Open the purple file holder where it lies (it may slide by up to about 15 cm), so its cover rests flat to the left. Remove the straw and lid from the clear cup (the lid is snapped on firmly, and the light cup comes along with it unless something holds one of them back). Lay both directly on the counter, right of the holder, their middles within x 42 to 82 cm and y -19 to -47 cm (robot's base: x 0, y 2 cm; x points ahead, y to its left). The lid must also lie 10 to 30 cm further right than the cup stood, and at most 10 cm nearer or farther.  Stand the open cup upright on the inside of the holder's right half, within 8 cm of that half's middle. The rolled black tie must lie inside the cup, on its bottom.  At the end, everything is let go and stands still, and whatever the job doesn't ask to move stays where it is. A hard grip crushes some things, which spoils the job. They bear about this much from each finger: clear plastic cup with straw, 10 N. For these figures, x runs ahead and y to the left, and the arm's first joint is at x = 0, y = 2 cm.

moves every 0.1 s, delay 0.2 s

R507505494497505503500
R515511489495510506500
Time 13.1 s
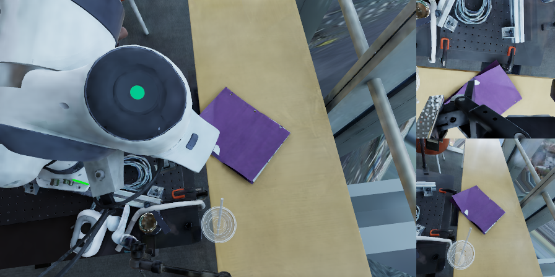C571 R474629297485595526471471591088e366555291

R533523475489522513500
R550533462483531519500
R562540453479537525500
R570545449478539528500
R574547447477541530500
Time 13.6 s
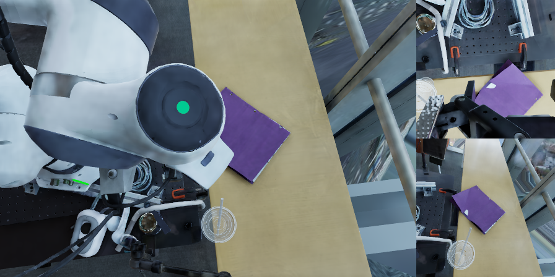C571 R482636290478595520501479598088e382552293

R576548446477541530500
R572545448477542530500
R566541451477542531500
R561542455479539529500
R558545458482536526500
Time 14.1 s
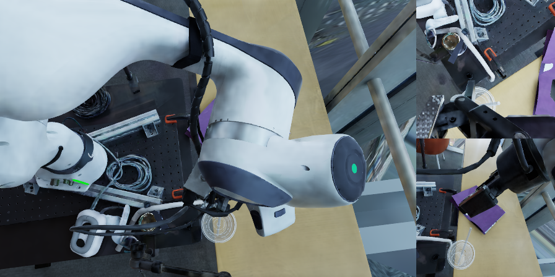C571 R505654274455588512552515584088e426552296

R537542472488525517500
R517537485493515511500
R506519495497508505500
R502502501499505502500
R504491502500503500500
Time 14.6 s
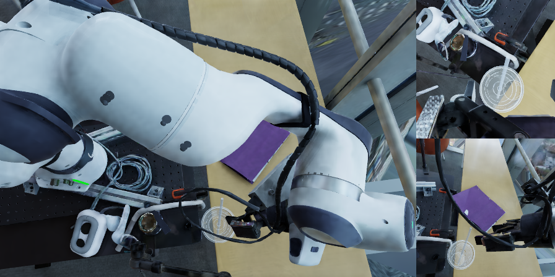C571 R516672264440579513567541562088e455567294

R504489502500503499500
R502491503
R500492503
R499493503
R499495502
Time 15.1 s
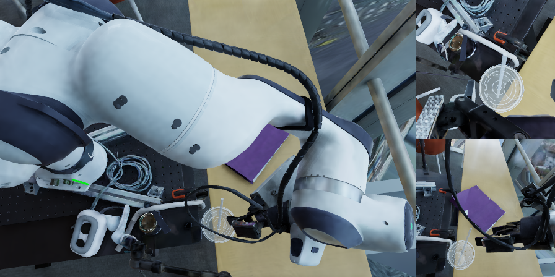C571 R517671264440579514568541560088e456569294

R499497501
hold
hold
hold
hold
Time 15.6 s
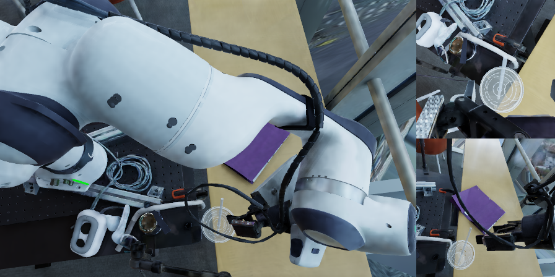C571 R517669264441579515569541560088e456568293

R495506501500500500460
R491511501500501500460
R485520502500501500460
R481527503500501499460
R479530504500500499469
R478531506500500498478
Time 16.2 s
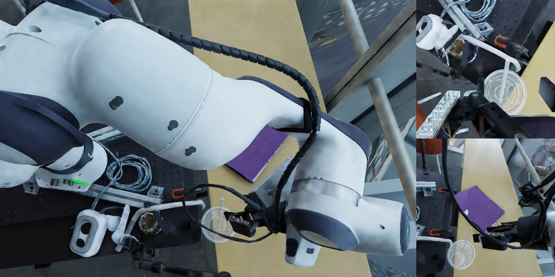C571 R514673264439578516569542559057e455568293

R482525506500500498488
R486519505
R492511504499499497500
R497506502499499497500
R500503501499499497500
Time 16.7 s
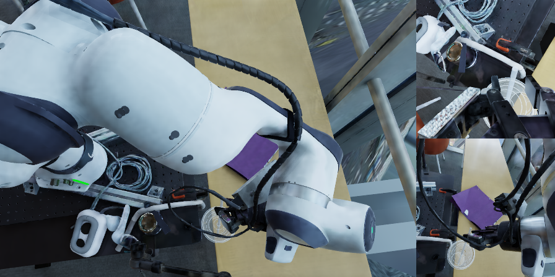C571 R507682266438577517569542559036e455567294

R501502500499499497500
R501502500499499497500
R501503500499499497500
R500502500
hold
